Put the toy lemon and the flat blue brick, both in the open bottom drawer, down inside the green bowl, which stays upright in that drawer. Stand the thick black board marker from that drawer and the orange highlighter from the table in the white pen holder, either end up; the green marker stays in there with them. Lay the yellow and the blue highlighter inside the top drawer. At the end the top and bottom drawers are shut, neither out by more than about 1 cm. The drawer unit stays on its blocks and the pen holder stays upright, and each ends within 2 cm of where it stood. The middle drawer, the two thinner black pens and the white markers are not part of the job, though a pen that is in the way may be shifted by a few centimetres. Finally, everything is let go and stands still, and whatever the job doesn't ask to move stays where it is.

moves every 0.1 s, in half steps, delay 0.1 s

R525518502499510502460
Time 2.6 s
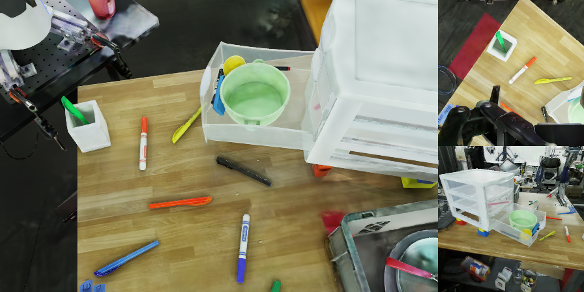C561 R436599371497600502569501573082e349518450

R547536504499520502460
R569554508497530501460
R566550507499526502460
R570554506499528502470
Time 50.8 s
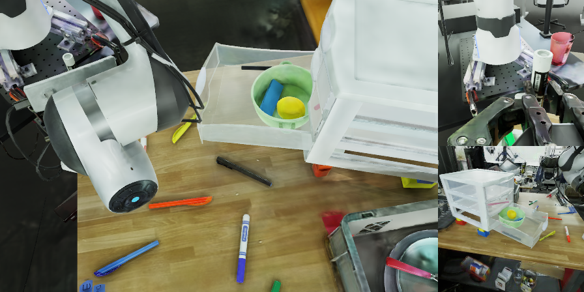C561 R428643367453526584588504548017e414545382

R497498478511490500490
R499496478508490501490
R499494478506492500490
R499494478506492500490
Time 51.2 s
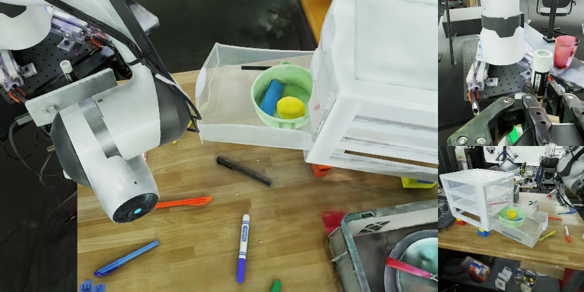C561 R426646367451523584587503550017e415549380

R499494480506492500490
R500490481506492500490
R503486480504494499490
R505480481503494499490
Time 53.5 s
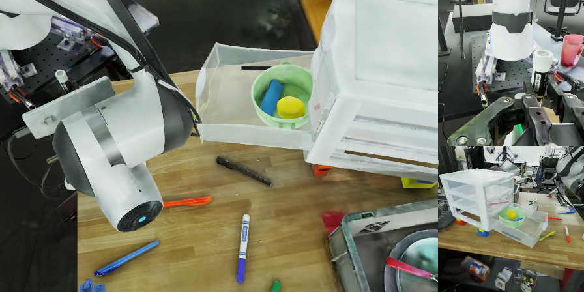C561 R425646360448528581584501553017e415550378

R478516503485502488490
R483528511492502493490
R488536515495500496490
R488538515
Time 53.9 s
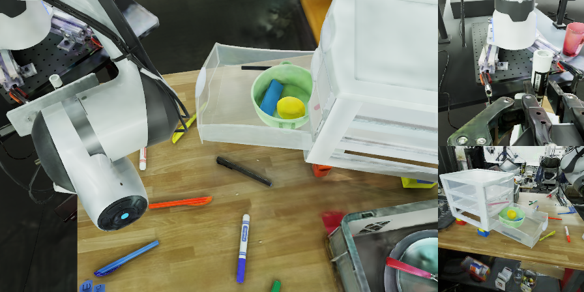C561 R423648359450533580585500553017e413547379

R492538512
R495544507
R499550504
R499556502
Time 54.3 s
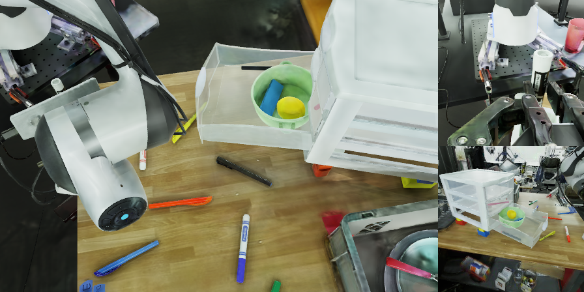C561 R422652360450534580585500553017e413548379

R502558501
R503558497
R506556496
R508548495
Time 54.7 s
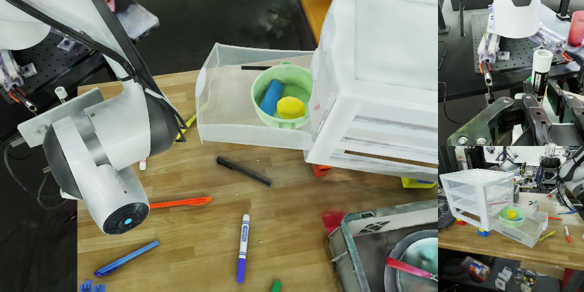C561 R422659360450533580585500553017e415551377

R508542495
R508530495
R508520495
R508514496
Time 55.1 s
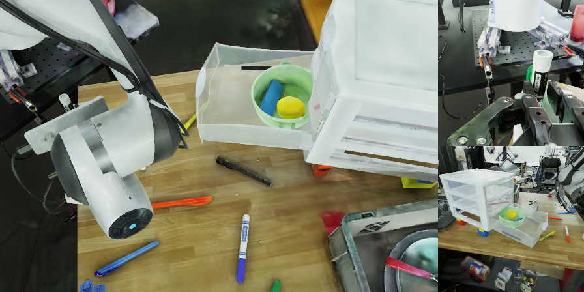C561 R422663359449533580584500554017e416554376

R508510496
R507510498497502497516
R506510500497502497516
R506508500496504499516
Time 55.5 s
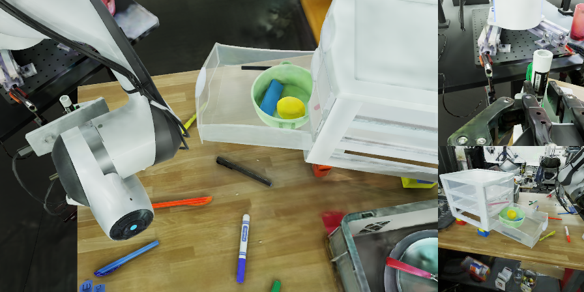C561 R422663359449534579584500554021e416554376

R506506502498504499508
R503504503
R501502503
hold
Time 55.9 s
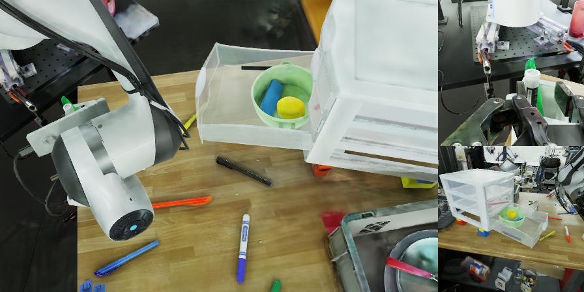C561 R423664359450535579585499553033e416554376

hold
hold
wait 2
R505472493
R512446485
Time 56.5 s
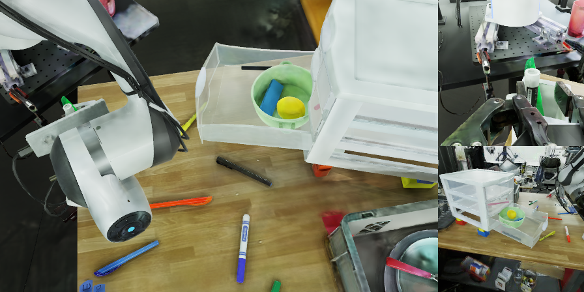C561 R423664359451535580585500552033e416554376

R521422465495494490500
R529404449493488478500
R530414441489480464500
R524430439488474455500
